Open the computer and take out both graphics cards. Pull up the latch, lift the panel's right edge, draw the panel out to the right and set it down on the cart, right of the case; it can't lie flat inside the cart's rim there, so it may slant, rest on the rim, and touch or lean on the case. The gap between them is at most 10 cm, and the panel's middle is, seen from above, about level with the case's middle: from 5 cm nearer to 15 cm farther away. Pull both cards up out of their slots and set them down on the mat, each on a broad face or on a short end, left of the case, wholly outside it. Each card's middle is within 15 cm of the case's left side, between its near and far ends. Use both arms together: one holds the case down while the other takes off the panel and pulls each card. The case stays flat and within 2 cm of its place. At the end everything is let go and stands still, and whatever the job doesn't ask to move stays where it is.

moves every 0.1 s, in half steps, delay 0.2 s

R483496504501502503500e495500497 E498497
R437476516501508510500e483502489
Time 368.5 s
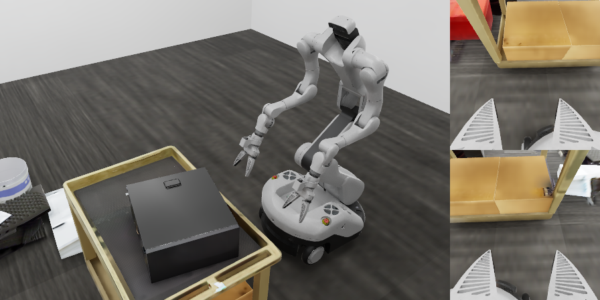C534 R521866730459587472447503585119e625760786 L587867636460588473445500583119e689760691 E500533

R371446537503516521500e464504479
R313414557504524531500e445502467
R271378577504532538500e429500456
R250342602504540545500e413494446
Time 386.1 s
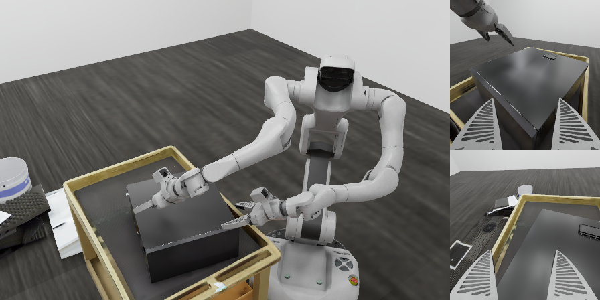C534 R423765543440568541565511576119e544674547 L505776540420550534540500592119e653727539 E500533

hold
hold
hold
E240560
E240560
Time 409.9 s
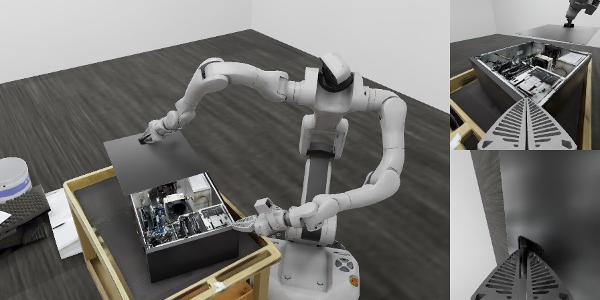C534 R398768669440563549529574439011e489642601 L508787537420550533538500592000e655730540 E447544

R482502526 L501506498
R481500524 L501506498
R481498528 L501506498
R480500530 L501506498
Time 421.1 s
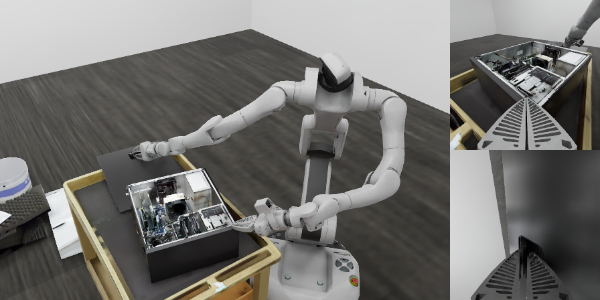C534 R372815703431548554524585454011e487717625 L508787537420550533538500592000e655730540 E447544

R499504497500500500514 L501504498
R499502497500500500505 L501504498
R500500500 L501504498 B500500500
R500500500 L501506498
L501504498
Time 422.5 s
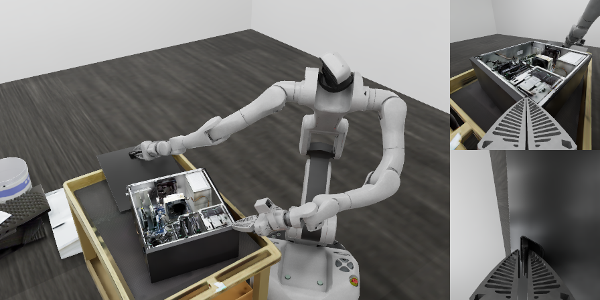C534 R374813703432548555523586454016e486715620 L508787537420550533538500592000e655730540 E447544

R515498474 L503506499
R515496474500498500507 L503504499
R517490475500498500507 L501504498
R517494475 L501504498
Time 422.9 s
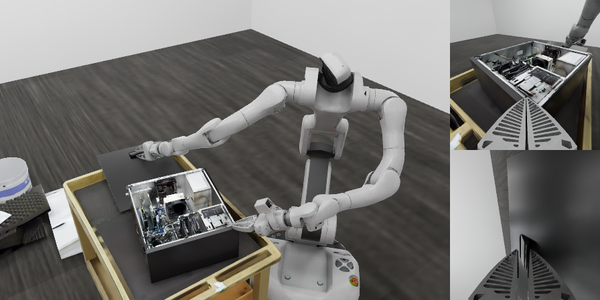C534 R378811700432548555523586455023e485712611 L508787537420550533538500592000e655730540 E447544

R510464476 L501504498
R507430476 L501506498
R506416474 L501504498
R506414471 L501504498
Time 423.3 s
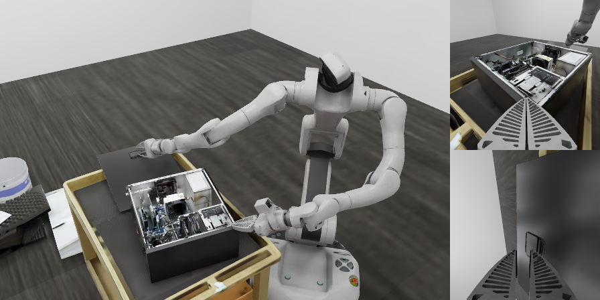C534 R380803698431547556523587455026e485707604 L508787537420550533538500592000e655730540 E447544

R505414473 L501504498
R504414474 L501504498
R504412474 L501504498
R505412475 L501504498
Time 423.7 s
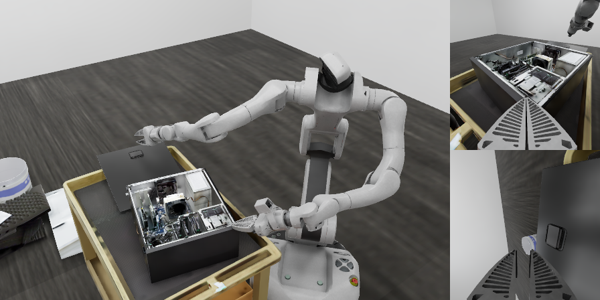C534 R381780696431547556523586455026e485693592 L508787537420550533538500592000e655730540 E447544

R503454479 L501504498
R500494484 L501506498
R497506489 L501504498
R497504493 L501504498
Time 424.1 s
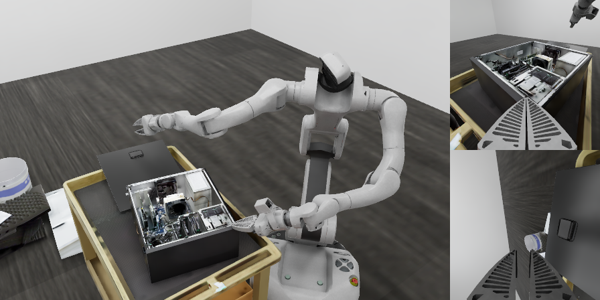C534 R382768694431547555523586454026e486685587 L508787537420550533538500592000e655730540 E447544

R497504493 L501504498
R499504495 L501504498
R499502495 L501504498
R499502497 L501506498
L501504498
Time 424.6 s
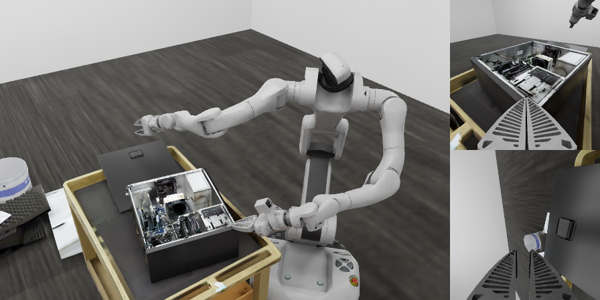C534 R382768693431548555523586454026e486685587 L508787537420550533538500592000e655730540 E447544

L501504498
R496500495499500502500e500500500 L501506498
R485494482495502509500e500496496 L501504498
R472486465492504518500e502494492 L501504498
R462480450486506527500e505490487 L501504498
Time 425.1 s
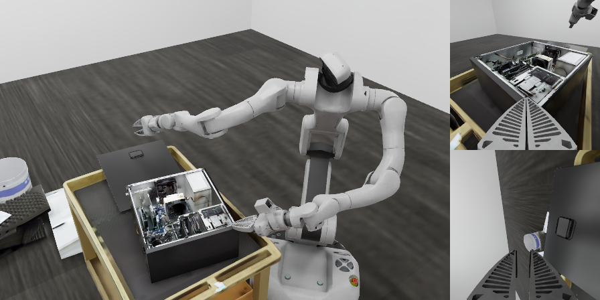C534 R381768692431547554522586454026e486685586 L508787537420550533538500592000e655730540 E447544

R459474436481510533500e506486485 L501504498
R460468427478514538500e508482482 L501506498
R465468421474518540500e511478478 L501504498
R475470420468522542500e511474478 L501504498
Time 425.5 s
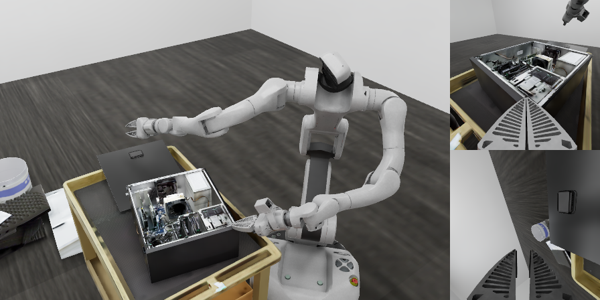C534 R372762680424536554498582442026e487682584 L508787537420550533538500592000e655730540 E447544

R490476419462526540500e512470477 L501506498
R507486418459532538500e515468474 L501504498
R525500415455536533500e515466474 L501504498
R541518408450538529500e517462475 L503504499
